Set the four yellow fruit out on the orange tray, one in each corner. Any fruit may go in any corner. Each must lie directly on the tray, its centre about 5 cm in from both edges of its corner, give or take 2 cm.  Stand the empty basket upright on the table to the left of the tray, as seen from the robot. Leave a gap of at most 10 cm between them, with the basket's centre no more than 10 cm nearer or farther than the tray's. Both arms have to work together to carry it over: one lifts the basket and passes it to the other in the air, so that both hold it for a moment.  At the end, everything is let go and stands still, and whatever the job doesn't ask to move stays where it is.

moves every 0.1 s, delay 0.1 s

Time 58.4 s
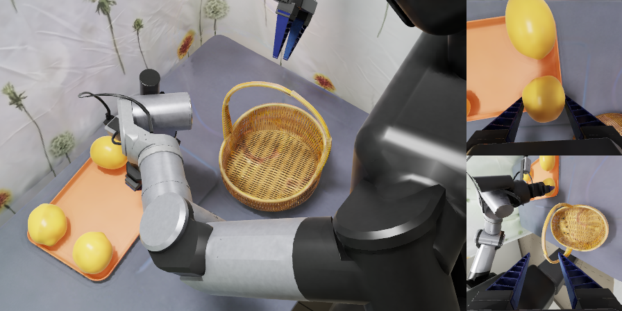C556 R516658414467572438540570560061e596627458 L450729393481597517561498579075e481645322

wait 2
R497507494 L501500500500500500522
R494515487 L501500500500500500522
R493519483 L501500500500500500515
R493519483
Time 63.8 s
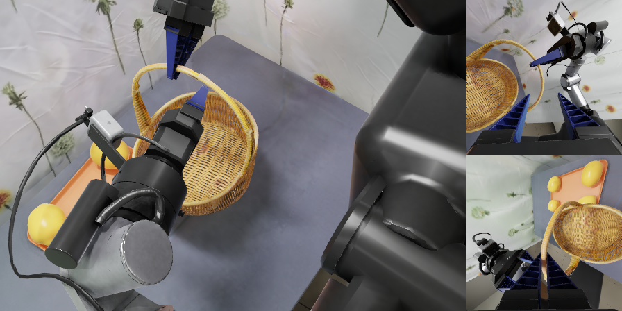C556 R470640386468572438540569560011e546615440 L481635372522519596538408510061e498653261

R499498499
R500498499
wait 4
L502502510500500499500
L504504520499501499500
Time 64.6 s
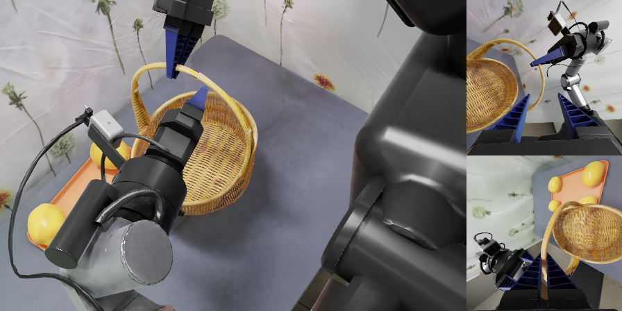C556 R470640385468571438540570560011e546615440 L481635372522519596538408510061e498653262

L506505524
L505504522
L504503515
L503502512
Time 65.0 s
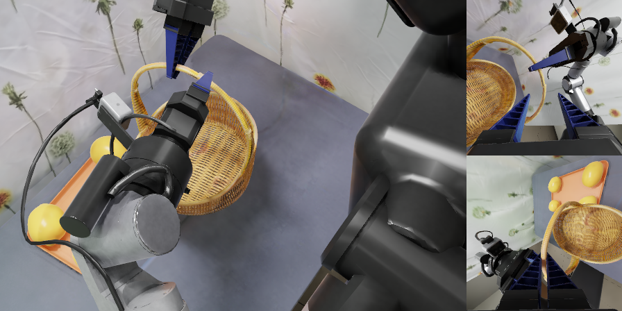C556 R470640385468571438540570560011e546615440 L483637381523520595538408510061e494654266

L503502511
L503502510
L502502509
L501501505
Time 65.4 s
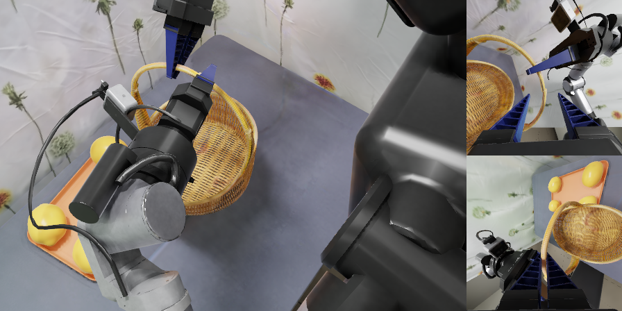C556 R470640385468571438540570560011e546615440 L484638385523520595538408510061e493654269

L501501504
L501501506
L501501508
L501501507
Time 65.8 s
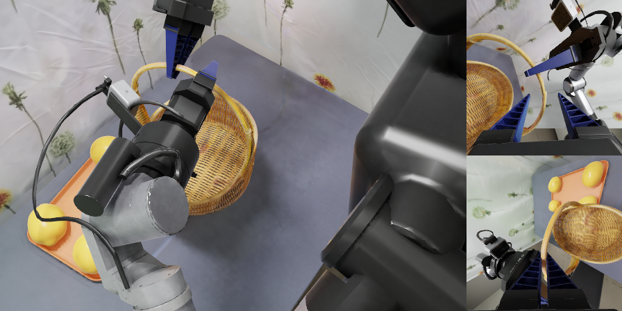C556 R470640385468571438540570560011e546615440 L485638387523520595538408510061e493655270

L500501504500500499460
L500501502500500499460
L499500501500500499460
L499500500500500499473
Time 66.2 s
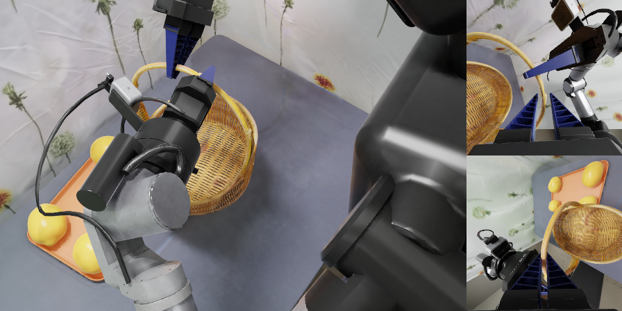C556 R470640385468571438540570560011e546615441 L485639389524519595537408510020e492655271

L499500500500500500487
L500500500500500500491
L500500500500500500491
L500500500500500500491
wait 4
R499500500500501500540
R499500500500501500540
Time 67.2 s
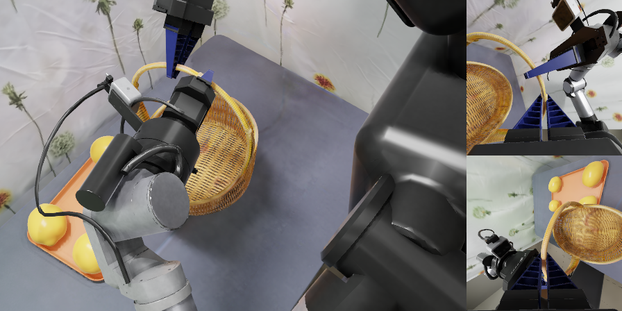C556 R470639385468571438540570559015e546615441 L485639389524520595537408510009e492655271

R501501501500500500540
R501501501500500499521
R500500500500500499507
hold
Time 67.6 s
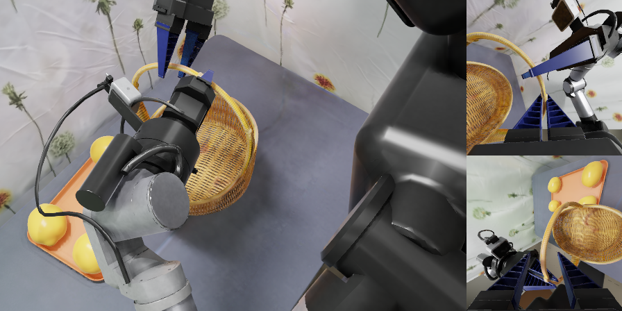C556 R470640386468571438540570559059e546615441 L485639389524520595537408510009e492655271

hold
hold
R504491508
R508482516
R509476521
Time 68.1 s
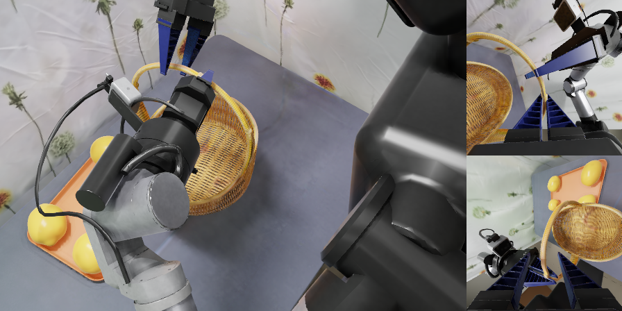C556 R471638387468572438541570559059e547614441 L485639389524520595537408510009e492655271

R510475521
R509475521 L489501494500496500491
R509476521 L478503487500493500491
R505486512e508485506 L472503482499491500491
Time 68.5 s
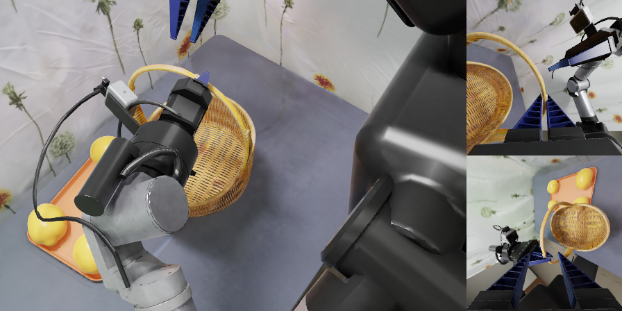C556 R475628396468572438541569559059e549608444 L482639387521519596536407511009e493655270

R500496504e506490505 L471503481499490500491
R499502501 L470502480500491500491
L471502480500491500491
L470502479500491500491
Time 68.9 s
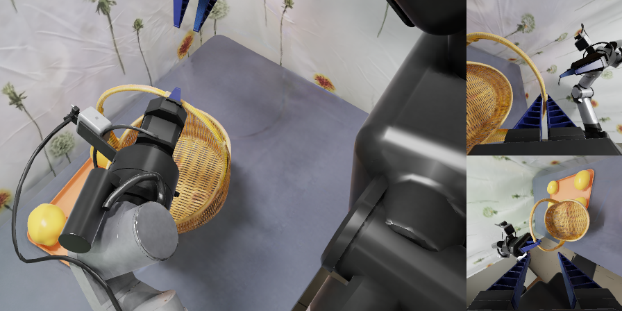C556 R476626398468572438541570559059e551605445 L471640379508520598535408516009e497655264

L470501479500491500491
L470501478499491500491
Re504493503 L472500478499491500491
Re505492503 L472499478500492500491
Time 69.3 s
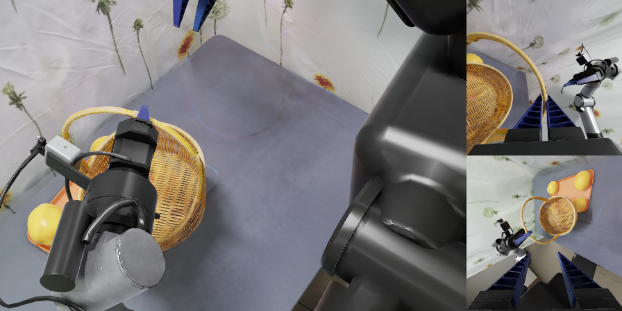C556 R476625398468571438541570559059e551604445 L459640371496520598532408520009e500654260

R500501502 L471499478500492500491
L471499477499492500491
L473499477500492500491
L473499477500492500491
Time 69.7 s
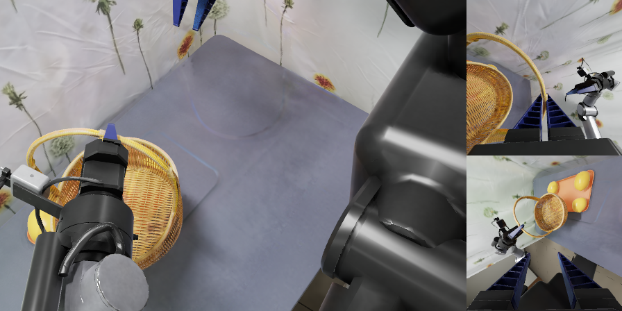C556 R476625398468572438541570559059e552603446 L447640362484520597530408524009e502652257

L472499477500492500491
L472498476500492500491
L473499476499492500491
Re504494502 L473500476499492500491
